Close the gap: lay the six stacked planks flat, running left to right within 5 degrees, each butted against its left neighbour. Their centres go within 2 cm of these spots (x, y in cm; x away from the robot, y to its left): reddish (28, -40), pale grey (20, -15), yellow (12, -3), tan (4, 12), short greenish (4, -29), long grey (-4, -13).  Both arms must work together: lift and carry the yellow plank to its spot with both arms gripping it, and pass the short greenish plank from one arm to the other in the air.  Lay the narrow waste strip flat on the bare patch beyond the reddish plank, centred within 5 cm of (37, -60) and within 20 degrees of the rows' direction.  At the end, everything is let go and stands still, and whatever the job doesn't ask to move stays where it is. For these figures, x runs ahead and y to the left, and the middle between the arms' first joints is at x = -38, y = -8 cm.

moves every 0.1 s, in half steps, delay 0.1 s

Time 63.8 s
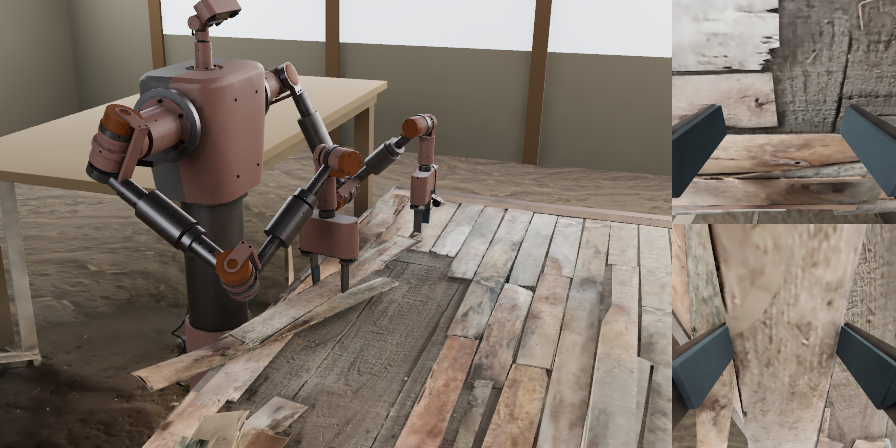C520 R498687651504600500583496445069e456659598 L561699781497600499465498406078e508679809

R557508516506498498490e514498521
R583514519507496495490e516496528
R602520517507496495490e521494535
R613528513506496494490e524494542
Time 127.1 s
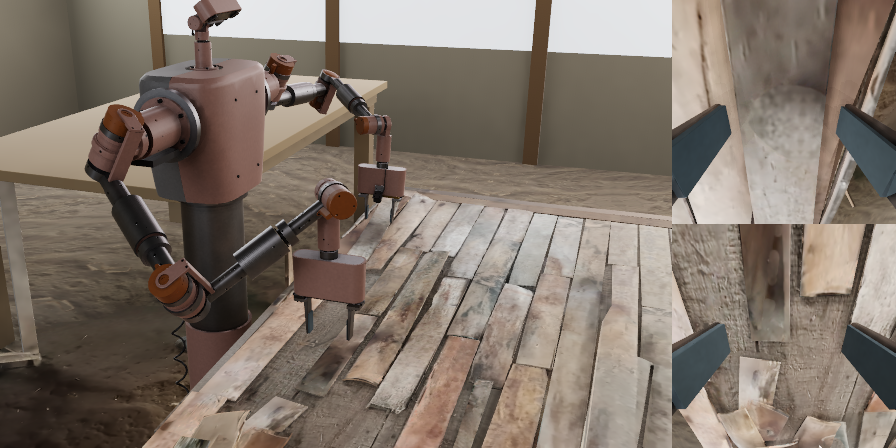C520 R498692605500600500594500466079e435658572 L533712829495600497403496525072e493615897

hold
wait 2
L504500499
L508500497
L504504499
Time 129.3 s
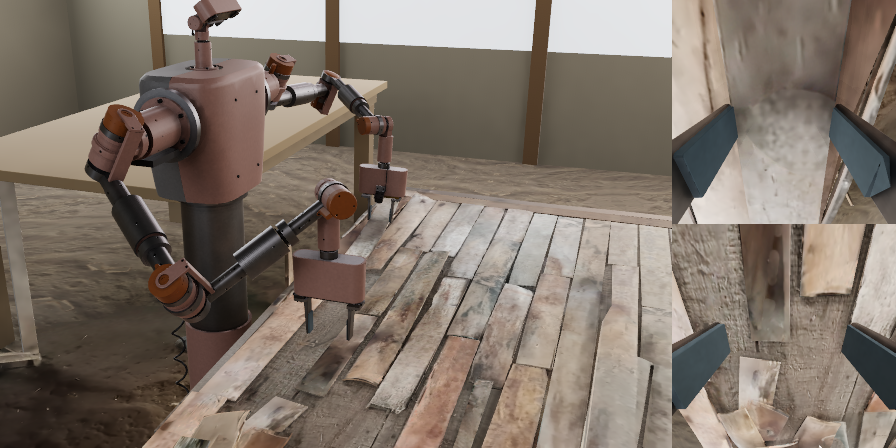C520 R498692605500600500594500466079e435658572 L534708828494600498403495525060e495615896

L523426464e524518485
L528422454e536522476
L527426452
L527430456499504498490
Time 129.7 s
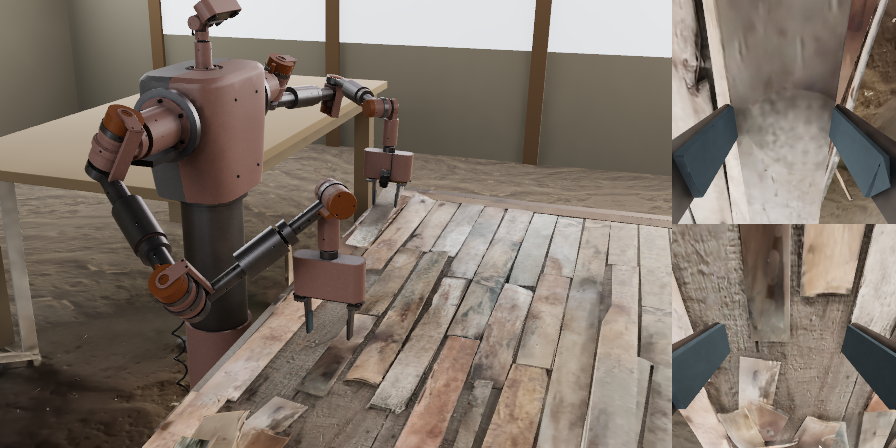C520 R498692605500600500594500466079e435658572 L538695822494600498403495525060e500617894

L524444466
L520456472
L509476484
L504490494
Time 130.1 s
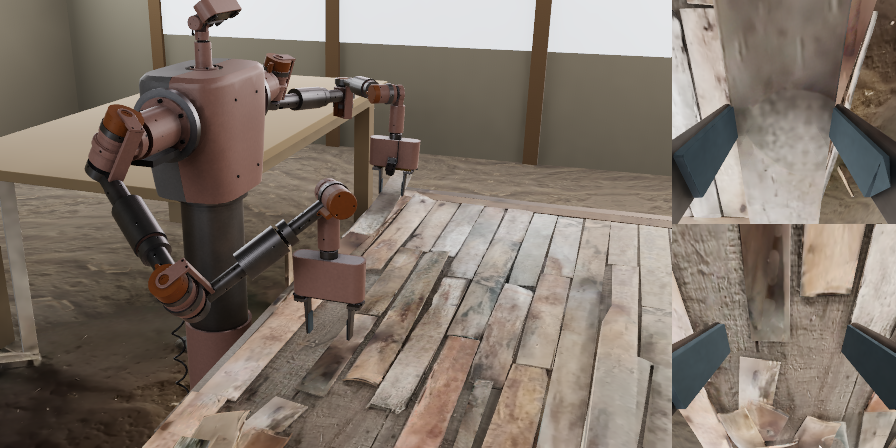C520 R498692605500600500594500466079e435658572 L542684815495600497404496527060e507618889

hold
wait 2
L502502493e505502496
L504508471496500501490e520506484
L507518438494500502490e541510466
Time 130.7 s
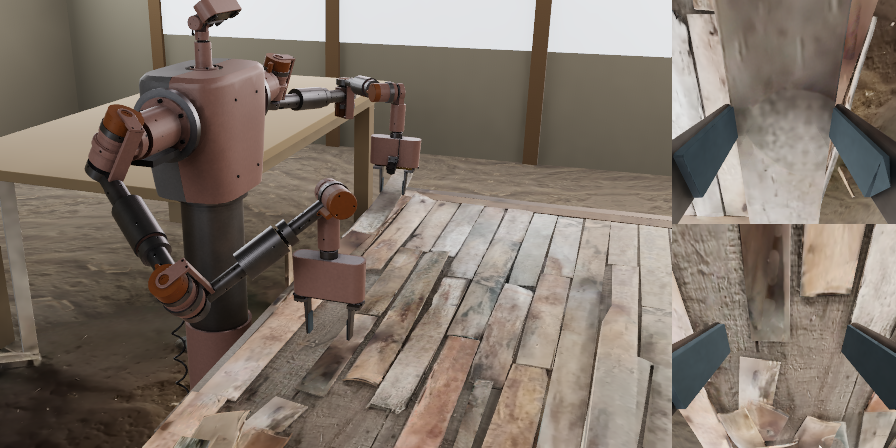C520 R498692605500600500594500466079e435658572 L542684814495600497404496527060e509618887

L511524407493500505490e563516444
L509530378493502505490e579518423
L503534354493502505490e588516403
L492536335494504506490e592514382
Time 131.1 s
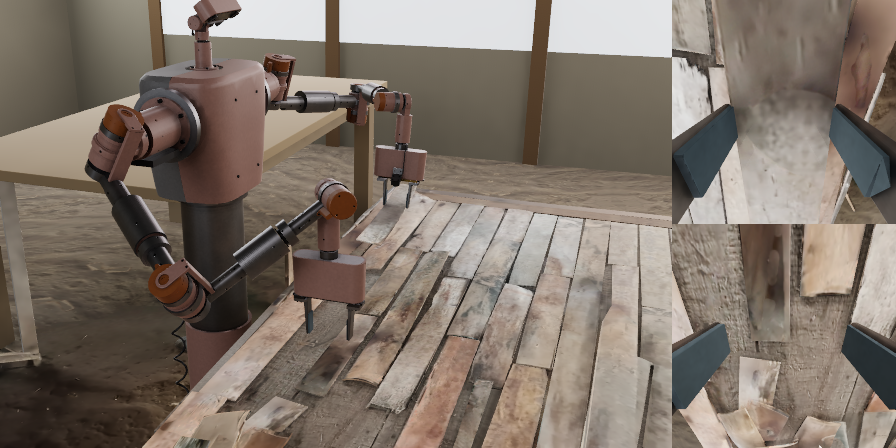C520 R498692605500600500594500466079e435658572 L544690794492599492404494526060e521621875

L482536324494506506490e589510364
L468536316495506504490e583504347
L455536314499506503490e573498331
L441534317500508500490e559490320
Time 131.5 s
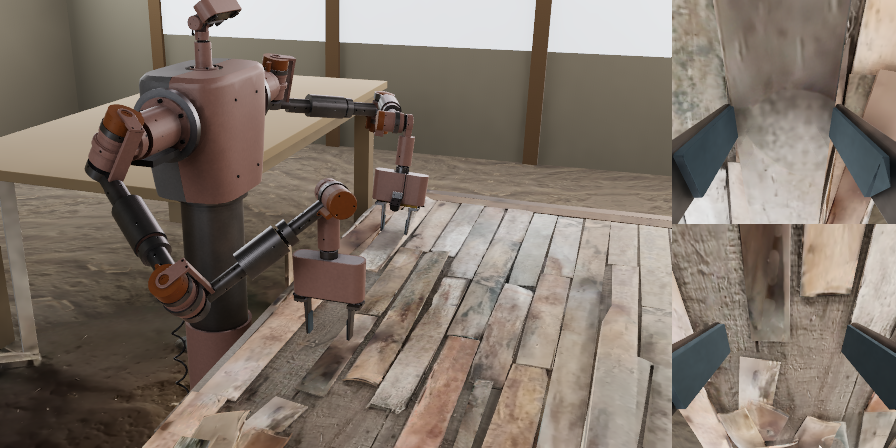C520 R498692605500600500594500466079e435658572 L538698754488599489404491527060e539622843

L431534325501508497490e542484315
L422534337502506495490e523478315
L419534351504506492490e505474318
L417532368503508490490e489472328
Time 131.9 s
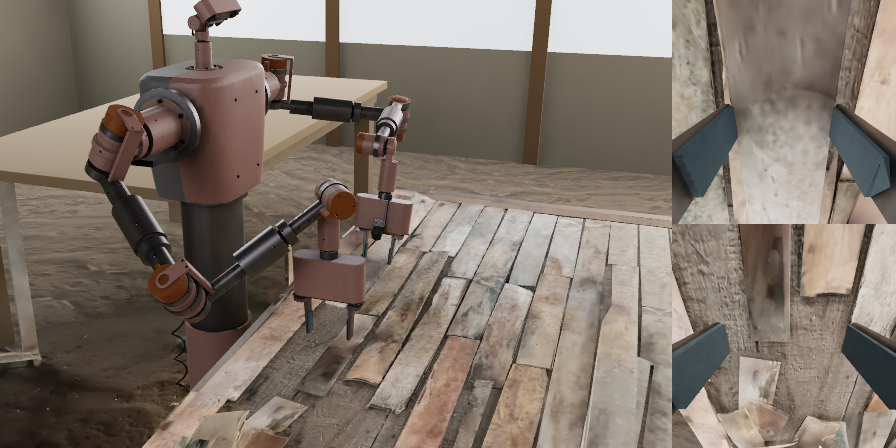C520 R498692605500600500594500466079e435658572 L525704724489599490405493529060e545619812

L418530385503508490490e476472345
L425528404503506490490e467474361
L436524421500506489490e463476384
L446520439500506489490e465482408
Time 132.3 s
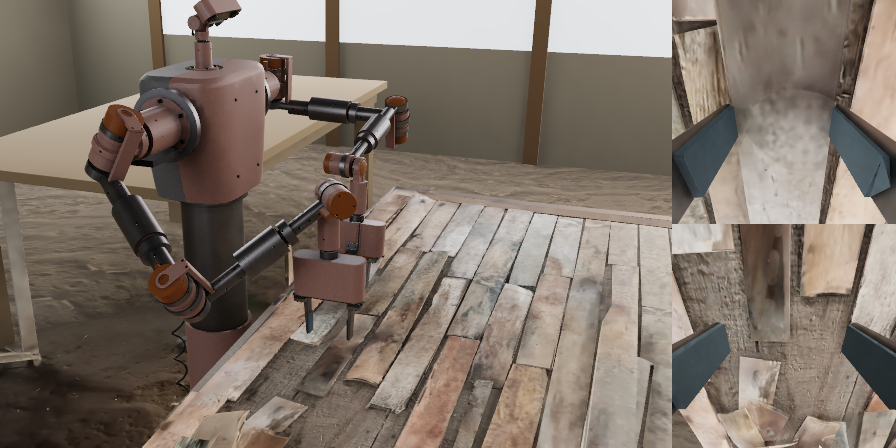C520 R498692605500600500594500466079e435658572 L510710702496600492405498532060e541614783

L459514455502504493490e471488432
L476508475e481492460
L492504488e493496486
L499502498
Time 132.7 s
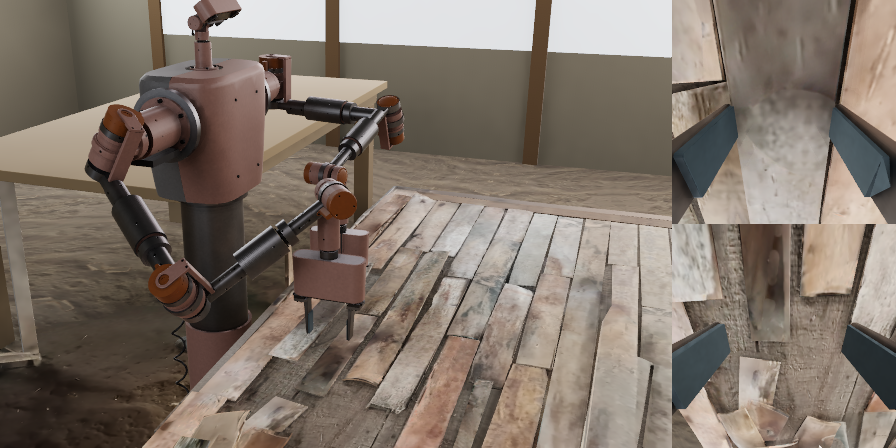C520 R498692605500600500594500466079e435658572 L503713695500600493406502534060e536612770

hold
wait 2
L499500498497500499490
L499502498
L499504498
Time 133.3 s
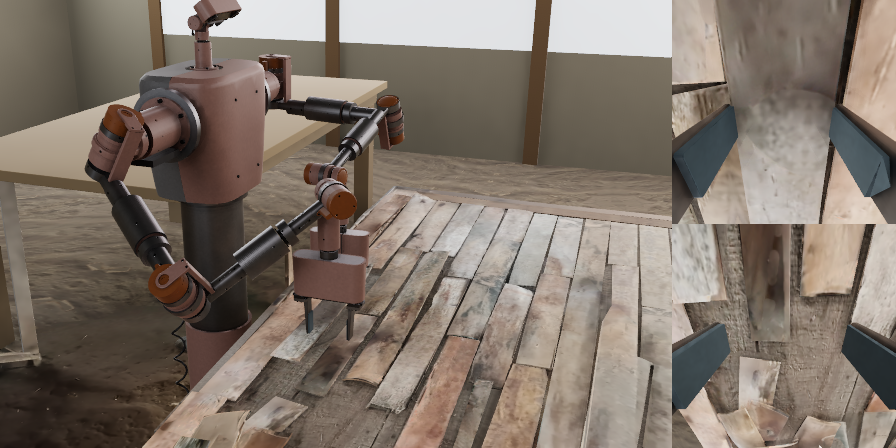C520 R498692605500600500594500466079e435658572 L503713694500600492406503533060e536612770

L499504498
L499504498e500522506
L500506500e501524508
L497506499
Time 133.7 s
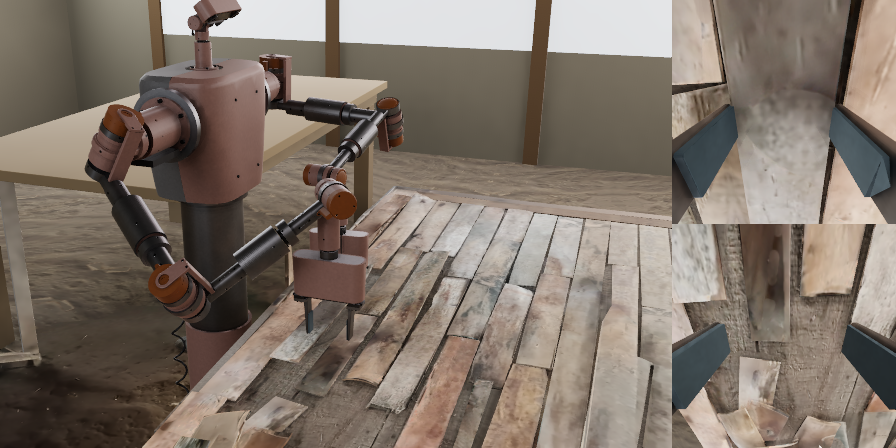C520 R498692605500600500594500466079e435658572 L503714694500600493406503533060e536613770

L500506500
L502504499
L500504500
L499504498e500520506
L499504498e500522506
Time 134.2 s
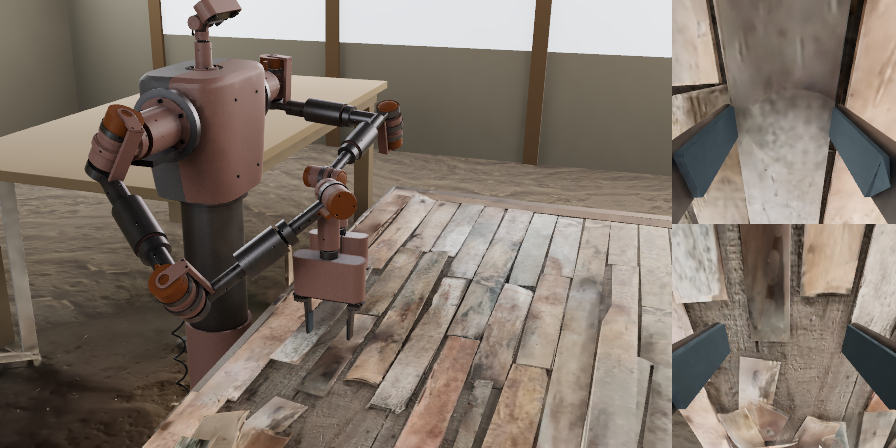C520 R498692605500600500594500466079e435658572 L503715694500600493406503533060e536616771

L499506498
L500506500
L500506500
L500506500
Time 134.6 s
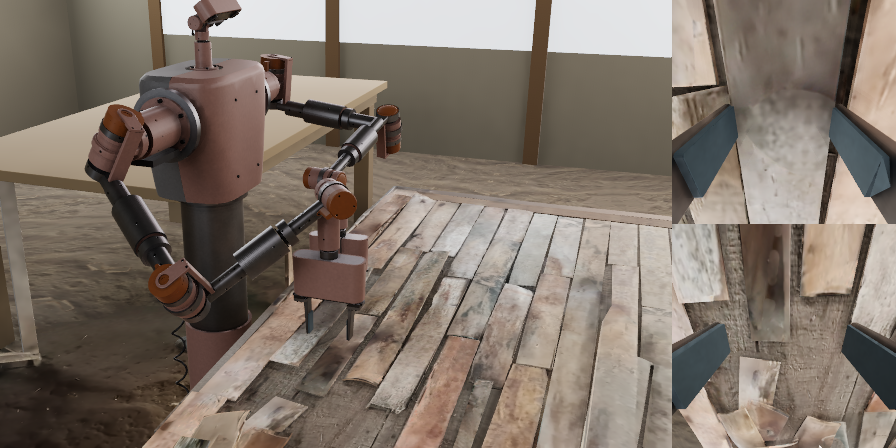C520 R498692605500600500594500466079e435658572 L502716694500600492406503533060e535618771

L500504500
L500504500e498520507
L502506499e498522507
L499504498
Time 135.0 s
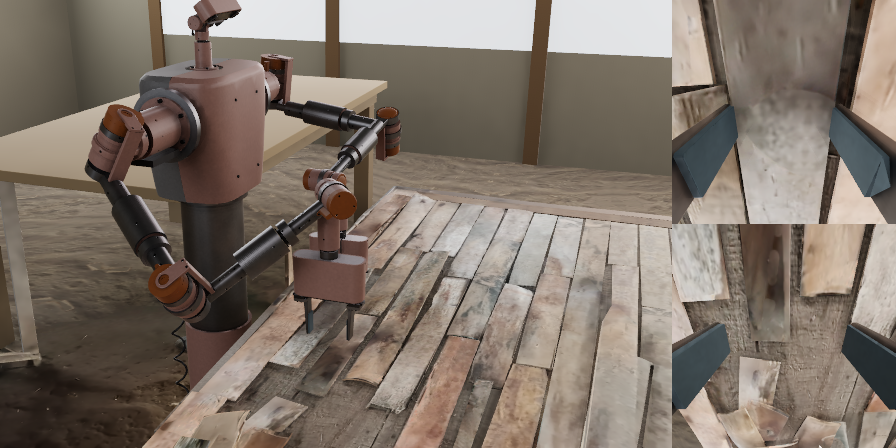C520 R498692605500600500594500466079e435658572 L503717694500600492406503533060e535620772

L499504498
L500504500
L500506500
L502504499
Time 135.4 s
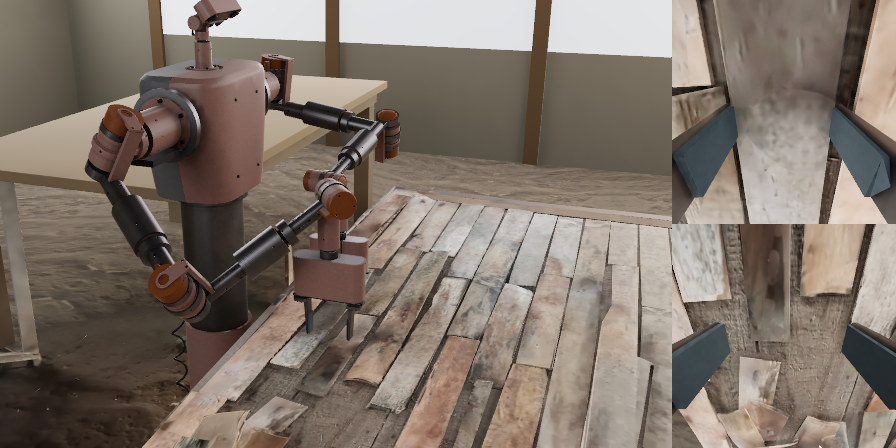C520 R498692605500600500594500466079e435658572 L503717694500600492406503533060e535622772

L502504499e498516505
L499504498e498520505
L497504499
L500504500
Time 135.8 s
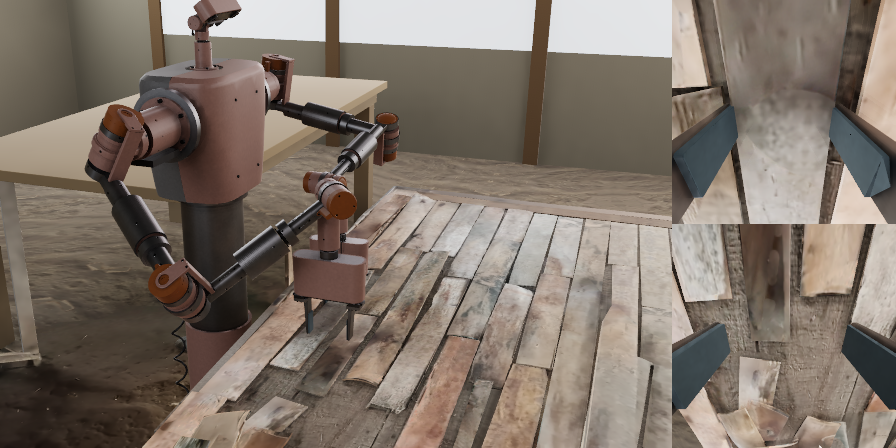C520 R498692605500600500594500466079e435658572 L503718694500600492406503533060e535624773

L502504499
L502504499
L500504500
L499506498
